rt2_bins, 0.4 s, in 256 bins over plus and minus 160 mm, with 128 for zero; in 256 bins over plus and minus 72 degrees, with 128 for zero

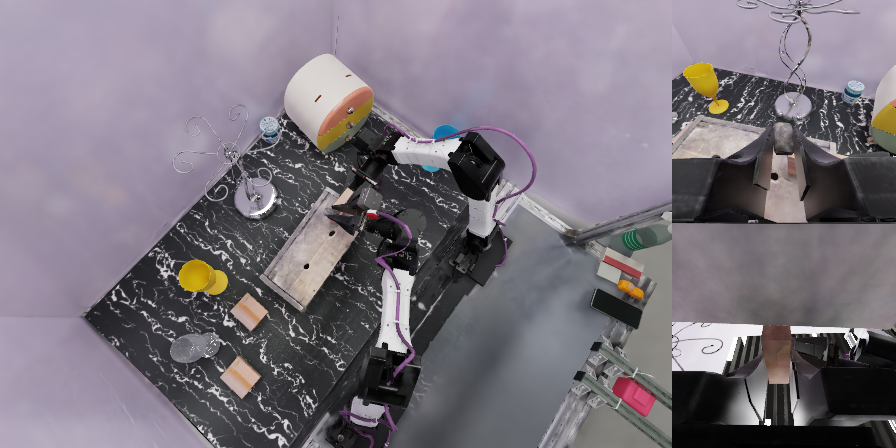R 377 -119 196, -2 100 -9, -100 -2 0, 21. L 363 -45 277, 95 31 0, 31 -95 1, 22. Camera 207 161 1056, 16 -23 -96, -79 -62 1

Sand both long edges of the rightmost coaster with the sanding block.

0 129 128 127 128 128 128 255 128 128 128 128 128 128 255
